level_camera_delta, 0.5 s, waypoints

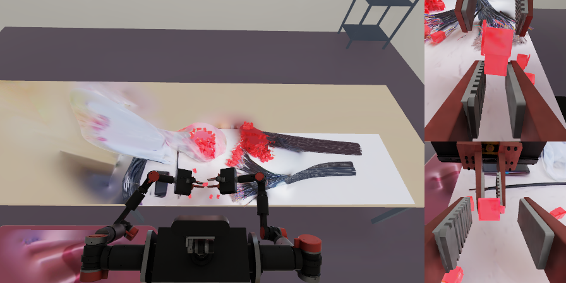R 4 1217 555, -92 39 5, 4 -3 100, 34. L -41 1242 553, 92 39 1, 1 -1 -100, 14. Camera 1331, 1 82 57, 100 -2 0

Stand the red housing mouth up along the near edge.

R490505499502502500466 L499501499499500500486
